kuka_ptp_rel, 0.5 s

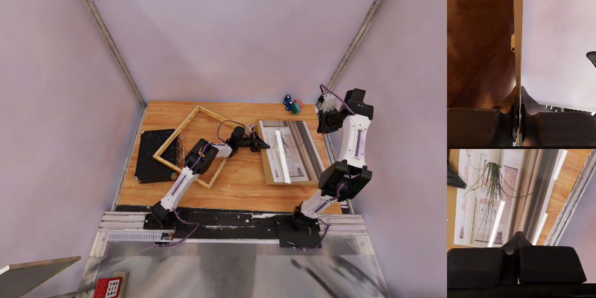R joints -21 97 104 -70 -22 -35, 364 -400 239, 53 20 -83, 33 -94 -1, 0. L joints -40 153 102 40 42 -84, 392 -204 44, 13 -98 -14, 4 -14 99, 4. Camera -167 14 959, 51 2 -86, 1 -100 -2

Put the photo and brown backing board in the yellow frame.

L: PTP_REL {A1 0.03, A2 -0.06, A3 -0.17, A4 0.11, A5 0.03, A6 0.01}
L: GRIP(0.0)
